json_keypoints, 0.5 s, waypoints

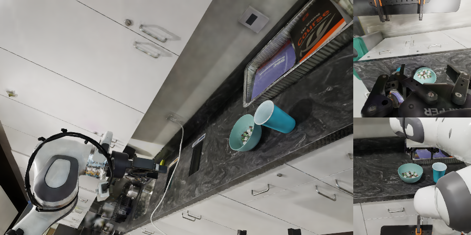R 298 77 369, 17 -5 -98, 7 100 -4, 87. Camera 73 -539 541, 57 80 -21, 24 -40 -88
{"arm": {"points": [277.2, 82.9, 487.5, 294.1, 23.4, 371.5, 301.5, 130.4, 367.4]}}

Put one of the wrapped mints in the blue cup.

{"arm": {"points": [324.6, 87.2, 458.4, 341.4, 47.4, 341.1, 343.8, 117.3, 338.6]}}
